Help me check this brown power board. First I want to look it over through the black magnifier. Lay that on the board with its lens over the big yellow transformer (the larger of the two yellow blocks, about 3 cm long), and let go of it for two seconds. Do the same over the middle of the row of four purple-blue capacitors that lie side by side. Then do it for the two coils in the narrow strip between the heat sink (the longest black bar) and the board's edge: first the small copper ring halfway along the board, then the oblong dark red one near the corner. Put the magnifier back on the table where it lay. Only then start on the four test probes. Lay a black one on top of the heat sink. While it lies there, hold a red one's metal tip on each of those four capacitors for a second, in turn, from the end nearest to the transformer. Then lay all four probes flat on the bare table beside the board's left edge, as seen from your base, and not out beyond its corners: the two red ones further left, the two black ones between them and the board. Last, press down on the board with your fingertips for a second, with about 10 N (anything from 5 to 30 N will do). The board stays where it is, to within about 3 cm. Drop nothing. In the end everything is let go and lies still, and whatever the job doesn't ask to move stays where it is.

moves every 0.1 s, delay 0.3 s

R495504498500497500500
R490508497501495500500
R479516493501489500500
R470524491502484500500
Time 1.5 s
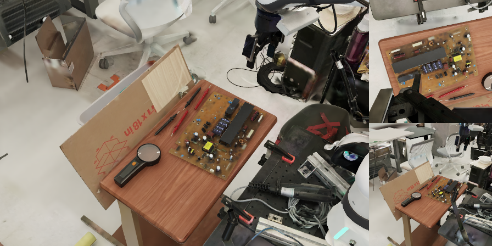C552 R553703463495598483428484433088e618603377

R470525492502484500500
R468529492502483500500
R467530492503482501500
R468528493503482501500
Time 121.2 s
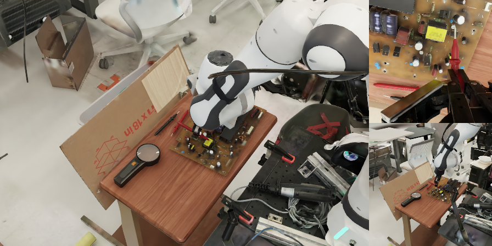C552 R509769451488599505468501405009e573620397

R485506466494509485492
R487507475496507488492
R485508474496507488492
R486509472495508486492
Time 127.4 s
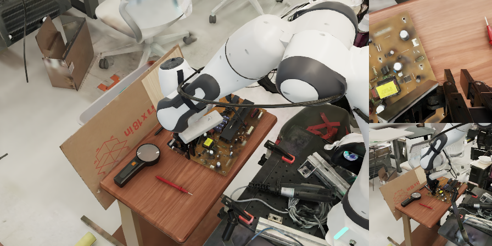C552 R505775434515597481420500441018e561628392

R531492522503520502500
R526493517503516502500
R528493520503517502500
R530493522504520502500
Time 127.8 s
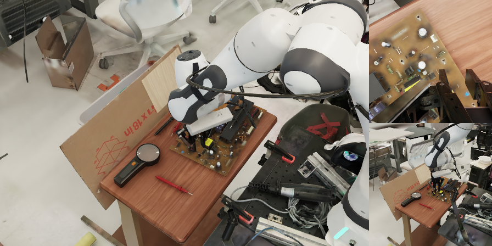C552 R512775442510598482410501457031e564626394

R525493516503516502500
R528493519504517502500
R529493522504520502500
R524493516503516501500
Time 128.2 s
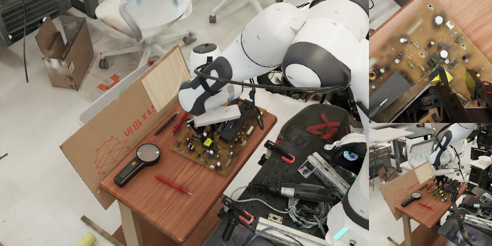C552 R519775451505599484403501474031e566625396

R527493519503517501500
R529492522504519501500
R524493517503516501500
R527493519504517501500
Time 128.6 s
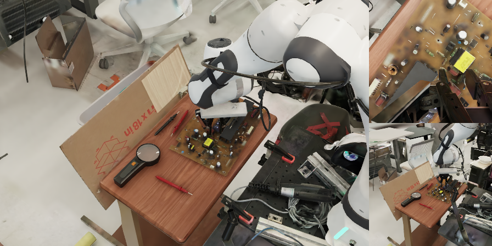C552 R526775459502599487400501493031e568625398

R528493522504520500500
R523494517503516500500
R524495519503517500500
R524496520504517500500
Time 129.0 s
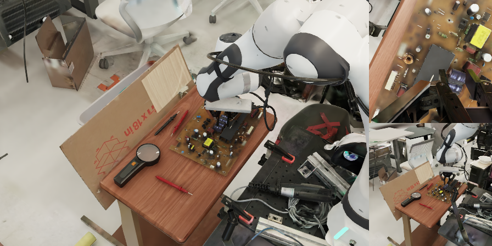C552 R533774467500600491401501511031e569625400

R523497519504516500500
R522499518503514499500
R519500515503512499500
R516501513502510499500
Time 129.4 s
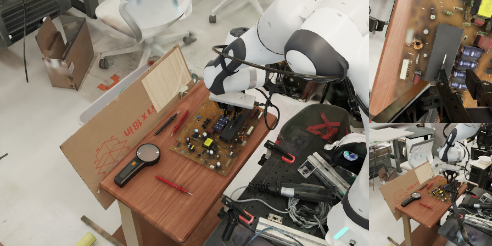C552 R540773474499600495404500529031e570624401

R513501511502508499500
R511501510502507499500
R509500509502506499500
R506500507502504499500
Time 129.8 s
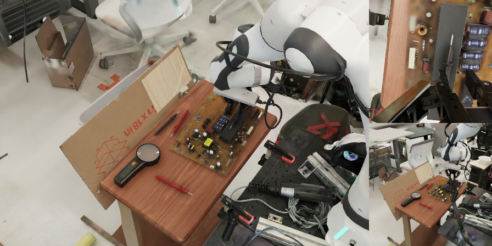C552 R545773479499600497409500541031e571625403

R505502507501503499500
R505504507501503499500
R505506508501503499500
R504504507
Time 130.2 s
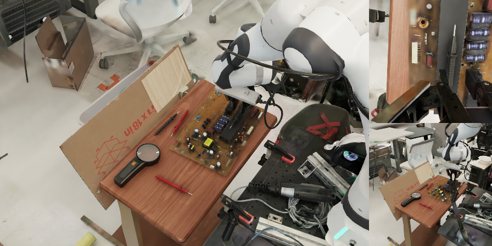C552 R547773481499600499412500547031e570625403

R503503506
R501501504
R500500503
R500499503
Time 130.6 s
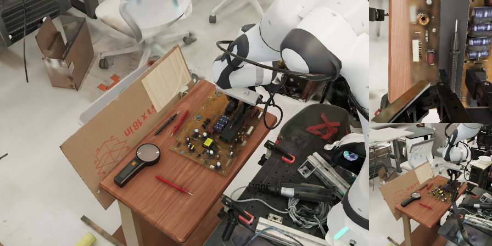C552 R549775482500600499413500549031e570626404

R500499503
R500499502
hold
hold
hold
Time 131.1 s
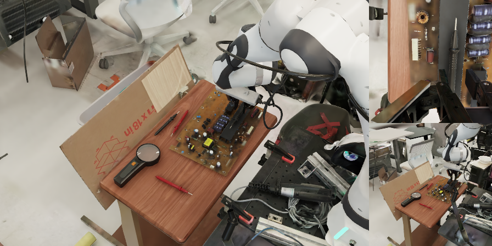C552 R549775483500600499413500550031e569627404

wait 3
R499504502500499500500
R498508504500497500500
R498512505500496500500
R498516506500496500500
R498514504500496500500
R499513503500497501500
R499512502
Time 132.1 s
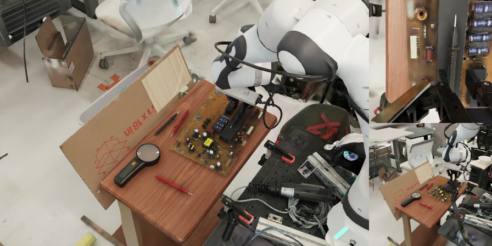C552 R549776484501600500413501549031e568628405

R498511501
R498509501
R498509501
R498509501
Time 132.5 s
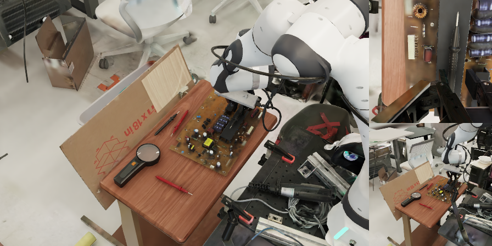C552 R549780485501600501412501548031e566631406

R499509501
R499507501
R499504501
R498502501
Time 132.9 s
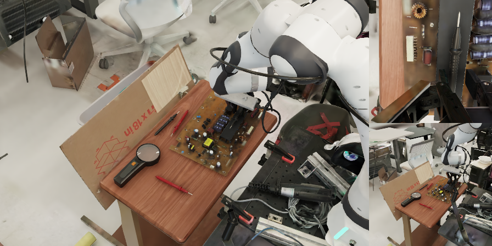C552 R549782485501600501412501547031e565632408

R498501500
R498501500
R498501499
hold
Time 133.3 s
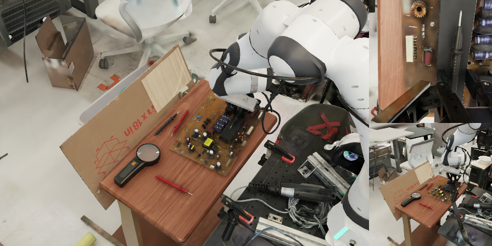C552 R549784485501600501412501547031e565633408

hold
hold
hold
hold
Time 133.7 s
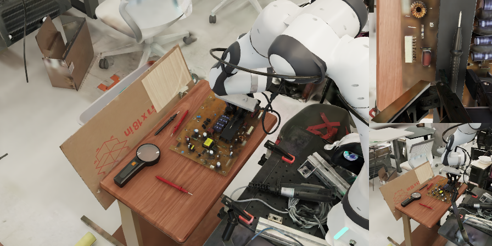C552 R548784485500600500411500546031e565633409

hold
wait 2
R500498499500500500470
R500498499500500500470
R500498499500500500473
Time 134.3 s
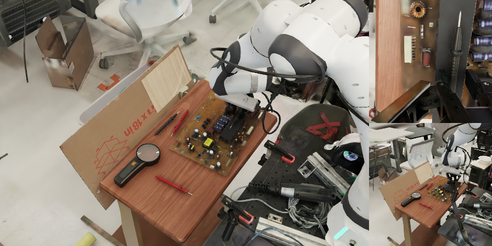C552 R548784485500600500411500546031e566633409

R501499499500500500484
R502500499500500500491
R502500499500500500491
R502500499499500500491
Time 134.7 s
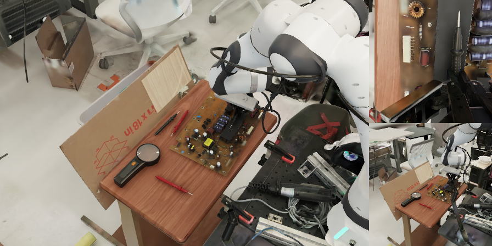C552 R548784485500600500411500546009e566633409

R502500499
R502500499
R501500498
R501500498
R500492498
R500485498
R497469494500497500491
R494456489499493499491
R485462478499485499491
R478472468499480499491
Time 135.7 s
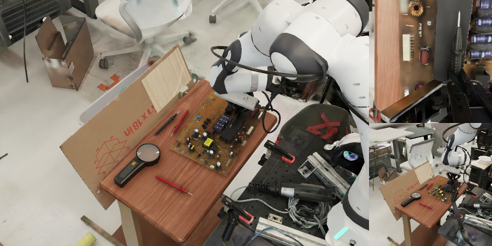C552 R548782486499600501411499546009e567632409

R475486462499476499491
R476495461499474498491
R476500464500472498491
R476500468501472498491
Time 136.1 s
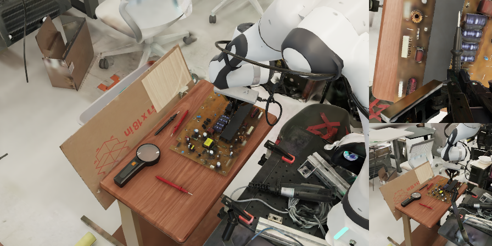C552 R543773482498600501406498533009e570625403

R475500471502472498491
R475499471502472499491
R474499471502472499491
R474499471502472499491
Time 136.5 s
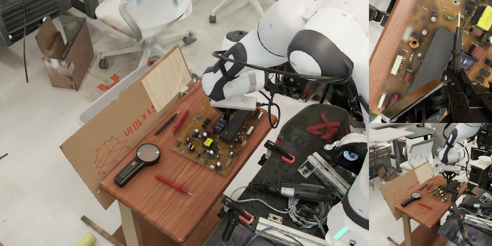C552 R535773470499600498400499506009e571623399

R474500472503472500491
R474500472503472500491
R475500472503472500491
R475500472502472499491
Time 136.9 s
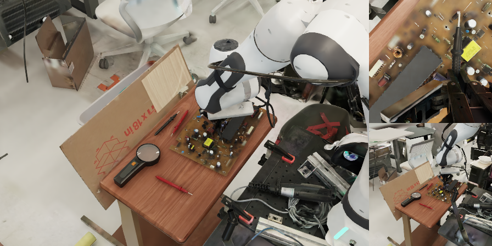C552 R526773461500600498403499478009e570622397

R474500472502472499491
R473501472502472500491
R472501473502472500491
R472501473503472500491
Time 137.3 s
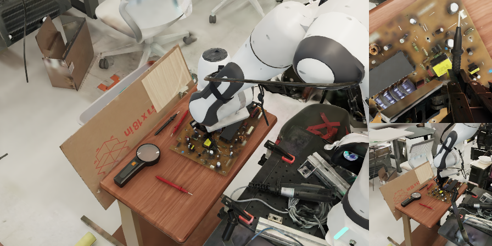C552 R518773451500600498413499451009e570622394

R472504474503473500491
R470506474503473500491
R475518481502478500491
R480527489502484500491
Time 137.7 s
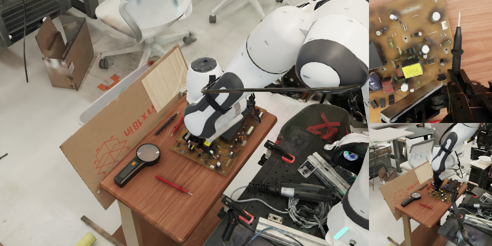C552 R510773441500600498430498429009e569621392

R487528499503490499491
R492533505503495499491
R493533508502497499491
R493532508
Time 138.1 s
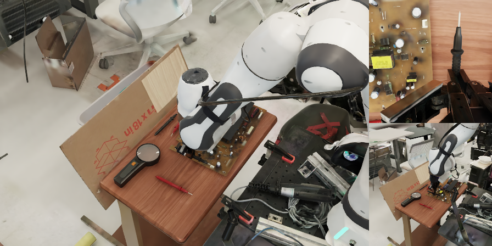C552 R504775433499600498447498415009e567622391

R493529508
R492526507
R492520506
R492519505
